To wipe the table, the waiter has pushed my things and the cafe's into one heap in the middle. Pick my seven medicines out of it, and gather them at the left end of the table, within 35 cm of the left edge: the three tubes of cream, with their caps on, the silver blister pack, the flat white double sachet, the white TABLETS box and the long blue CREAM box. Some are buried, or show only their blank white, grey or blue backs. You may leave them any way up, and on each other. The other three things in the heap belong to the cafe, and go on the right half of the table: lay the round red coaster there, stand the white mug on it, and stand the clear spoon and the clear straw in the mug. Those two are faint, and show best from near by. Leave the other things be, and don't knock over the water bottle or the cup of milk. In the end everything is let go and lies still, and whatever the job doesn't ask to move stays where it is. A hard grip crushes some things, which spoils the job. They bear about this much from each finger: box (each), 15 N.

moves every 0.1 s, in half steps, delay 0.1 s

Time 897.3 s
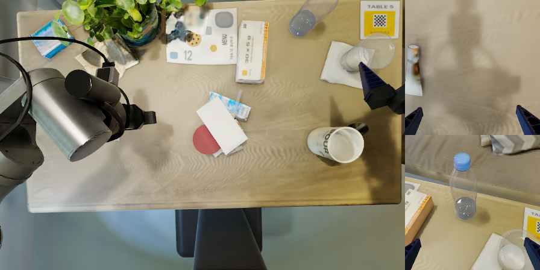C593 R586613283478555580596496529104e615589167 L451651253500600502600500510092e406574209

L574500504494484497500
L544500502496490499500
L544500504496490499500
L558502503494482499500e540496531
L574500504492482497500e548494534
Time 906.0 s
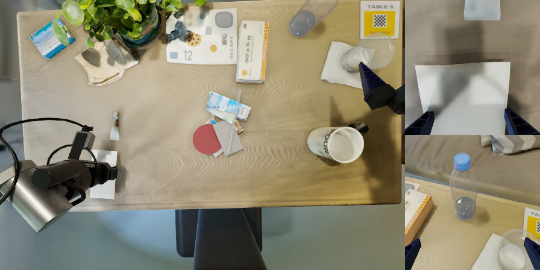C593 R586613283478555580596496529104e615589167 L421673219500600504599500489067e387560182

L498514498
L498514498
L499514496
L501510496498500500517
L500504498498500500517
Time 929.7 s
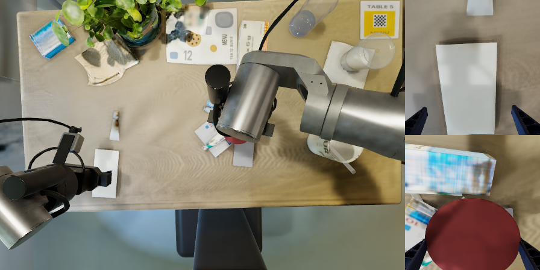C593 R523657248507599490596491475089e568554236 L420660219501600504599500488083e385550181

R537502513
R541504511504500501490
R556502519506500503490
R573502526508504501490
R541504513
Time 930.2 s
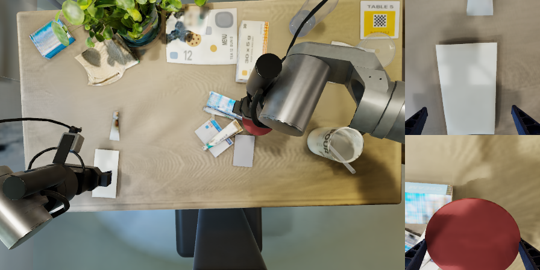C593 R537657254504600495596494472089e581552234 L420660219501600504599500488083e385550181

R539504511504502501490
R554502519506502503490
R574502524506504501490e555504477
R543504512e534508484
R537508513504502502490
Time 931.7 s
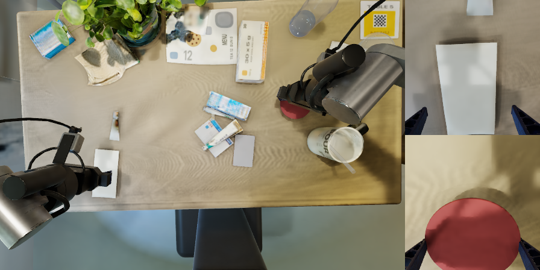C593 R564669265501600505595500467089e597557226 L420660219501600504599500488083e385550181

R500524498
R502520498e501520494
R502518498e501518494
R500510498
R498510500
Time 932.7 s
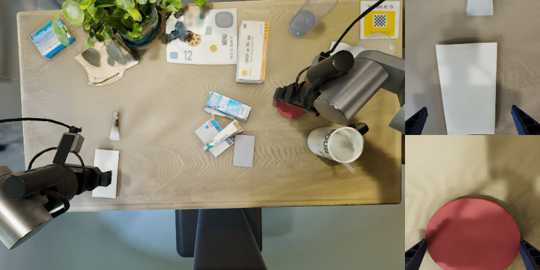C593 R564675265501600506595501468096e595562226 L420660219501600504599500488083e385550181

R502504496
R502502498
R502502500
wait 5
R500470500
R500440498
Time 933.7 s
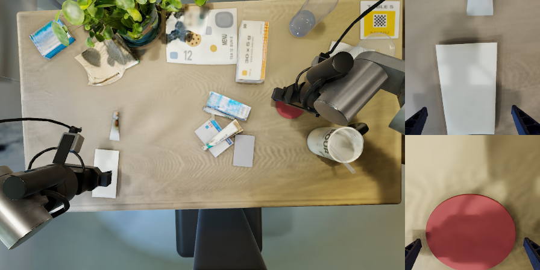C593 R564675264502600506595500468102e596561225 L420660219501600504599500488083e385550181

R498410504
R492398503
R491392505
R494392503500500500500
R496394501e522456485
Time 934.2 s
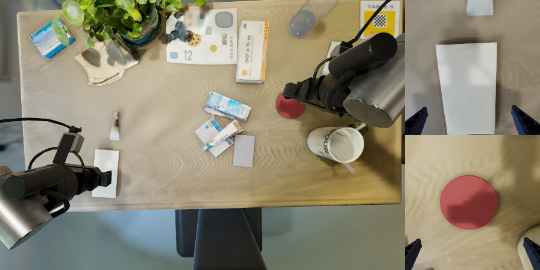C593 R565652264502600505595500468102e603548223 L420660219501600504599500488083e385550181

R496394501e523462481
R513410477500498502500
R532424458500494502500
R543458445498494500500
R539484447498494502500
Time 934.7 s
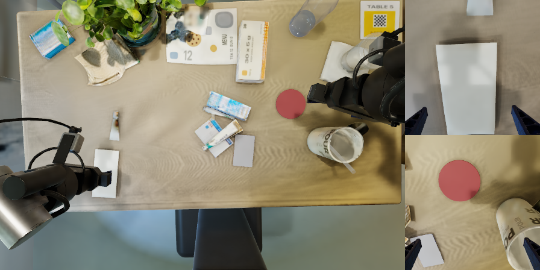C593 R570630258502600504595499469102e612537216 L420660219501600504599500488083e385550181

R539498447496494501500
R541500447496494499500
R537500448498494502500
R532500456498496502500
R525500465
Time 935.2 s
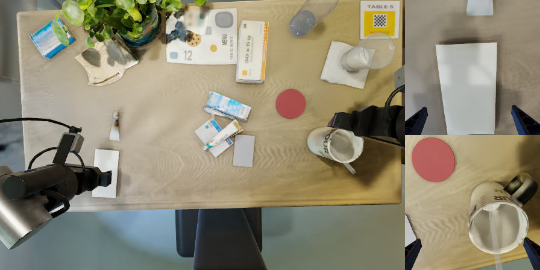C593 R581629245501600502597500474102e620532204 L420660219501600504599500488083e385550181

R518500470498496500500
R515500476
R512500481
R512500485
R510500487498498500500
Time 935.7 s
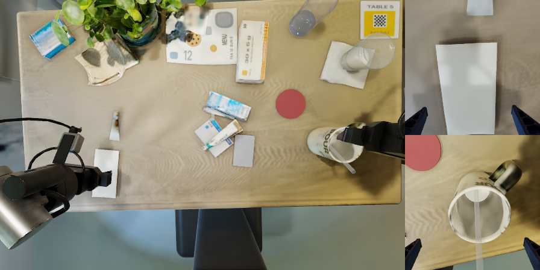C593 R585629239501600501597499476102e623530198 L420660219501600504599500488083e385550181

R508500487
R508500487
R510500487
R505500491500498502500
R501500494
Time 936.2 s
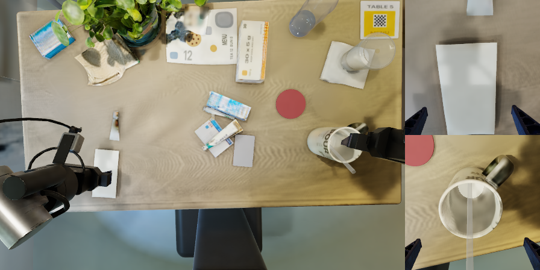C593 R588629236501600501597499477103e624530195 L420660219501600504599500488083e385550181

hold
hold
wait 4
R498530500
R496560501
R498550498
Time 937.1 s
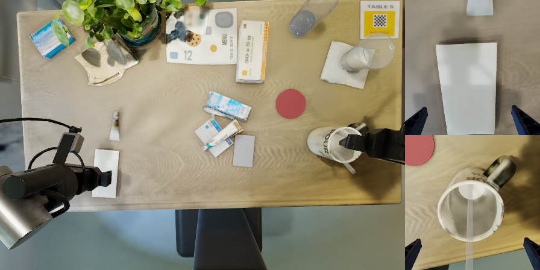C593 R587633236500600501597500477103e624531196 L420660219501600504599500488083e385550181

R500544498
R500554502
R498558498
R500548500
R502528500
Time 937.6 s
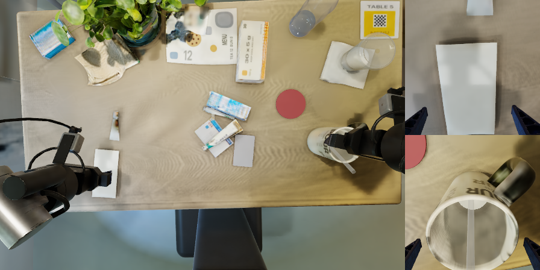C593 R587646236500600500597500478103e623537200 L420660219501600504599500488083e385550181

R502518500
R500520502
R500514500498500500460
R502504500498500500460
R502500502500500500460
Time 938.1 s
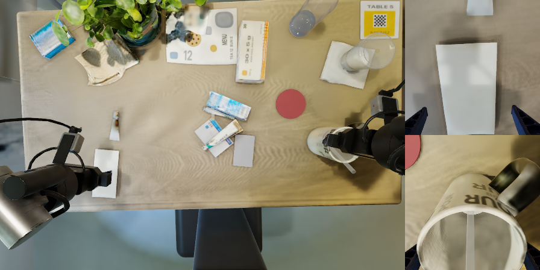C593 R587651235500600500597500477090e622540202 L420660219501600504599500488083e385550181

R500500502500500500460
R500500502500500500460
R502492502
R500484502
R499470504
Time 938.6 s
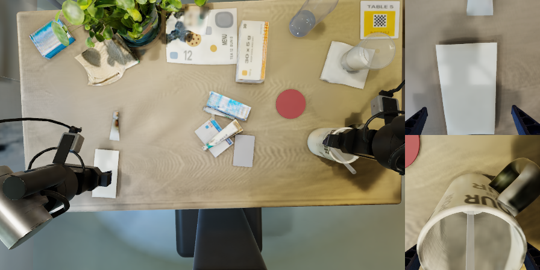C593 R587650235500600499597500477090e622539202 L420660219501600504599500488083e385550181

R497460508
R499472508
R497490508
R498496504
R498496504
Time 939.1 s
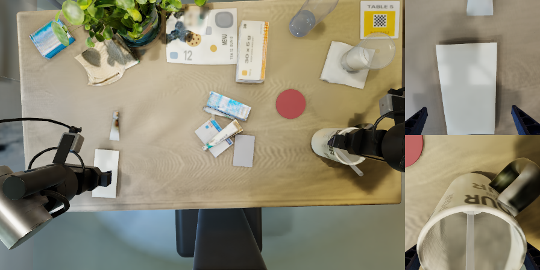C593 R587646235500600499597500477090e623537200 L420660219501600504599500488083e385550181

R498496504
R497496506
R499496506
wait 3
R481500524500502500490
R464500546500506500490
R452500560502508500490
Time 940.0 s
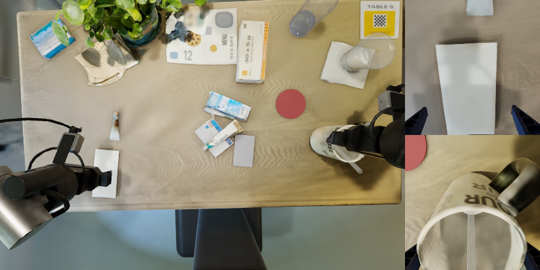C593 R585645238500600499597500476090e621538203 L420660219501600504599500488083e385550181

R456500559502510500490
R471500537502506500490
R473500537500506500490
R464500548500508500490
R466498542502506500490
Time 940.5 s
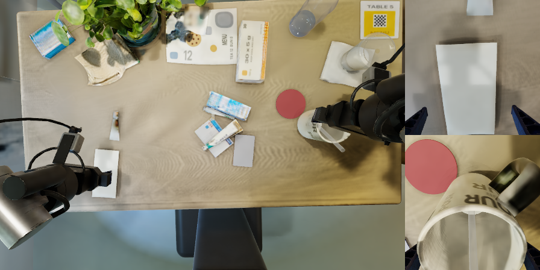C593 R575645250500600499595500469090e615542213 L420660219501600504599500488083e385550181

R473500537500506500490
R471502539500508500490
R467498540502506500490
R476502531e475522519
R480506528500504500490e480522516
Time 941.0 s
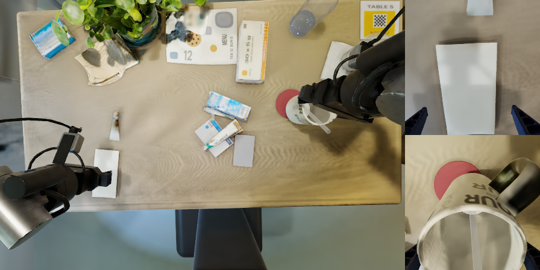C593 R567645260500600500593500464090e607545220 L420660219501600504599500488083e385550181

R483508522
R488506515500504500490
R491508507
R496512503
R498516502
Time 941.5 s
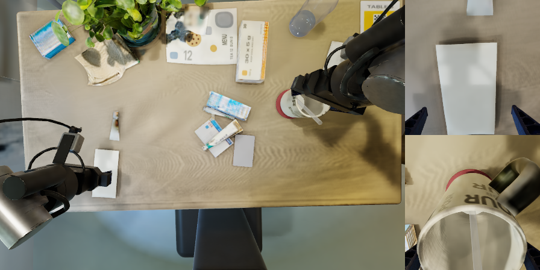C593 R564646264500600501592500462090e603548223 L420660219501600504599500488083e385550181

R498518500
R498518498
R500516498
R502512498498500500514
R500506498498500500514
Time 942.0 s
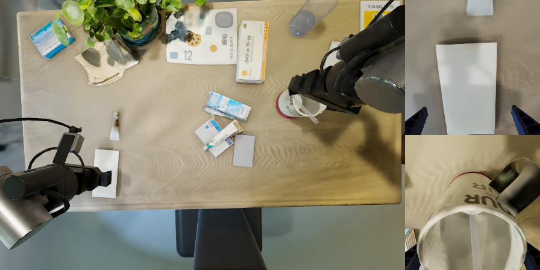C593 R564649265500600501592500461091e603550224 L420660219501600504599500488083e385550181

R500504498500500500511
R498504498
R499504496
R501504496
R500504498
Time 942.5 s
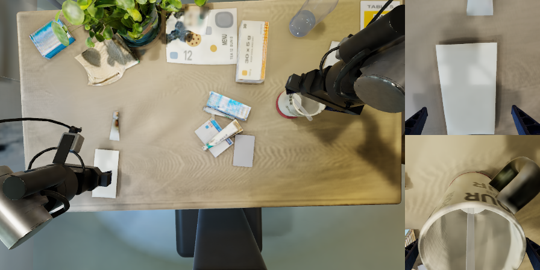C593 R564650265500600501592500462102e602550224 L420660219501600504599500488083e385550181

hold
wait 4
R500472500 L529500506498508500460
R500444500 L559500512498516502460
R498448504 L555498513500514500473
R496450503 L551498511500514498492
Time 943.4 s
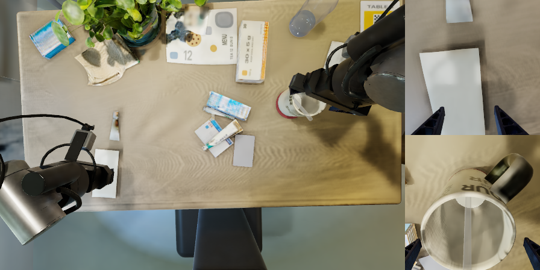C593 R564644264500600500592500461102e604547223 L427660220500600503598501482047e386555184

R498438500 L561498512500518500500
R497426506 L575498514500522500500
R498452504 L547498510500514498500
R502454502 L545498510498512498500
R508440499498500500500 L559500512498518502500
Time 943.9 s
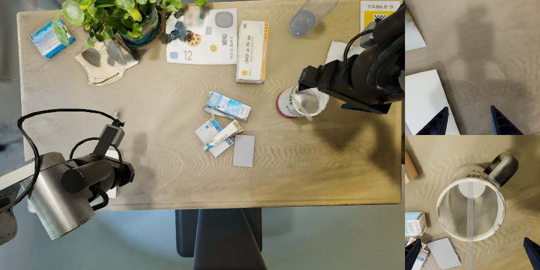C593 R564631264500600500592500461102e606541222 L441659223501600502595500468043e391564192

R509428505 L574498518500522500500
R503456506e507492493 L543500512500512500500e525534521
R528478506e518500484 L541500511500512500500e528534520
R553488499 L559500514500518500500
R566486500 L574496518500520500500
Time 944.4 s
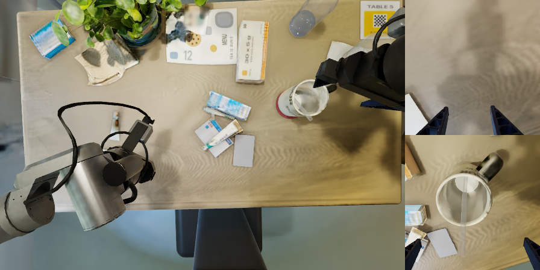C593 R569620265500600500593500462102e608537219 L455659226500600502589500454043e400574200

R538490501 L541498509500512500500
R532494500 L541500511500514500500
R538498501 L557500513498518502500
R550498502 L572498517500520500500
R530498500 L541500511500512500500
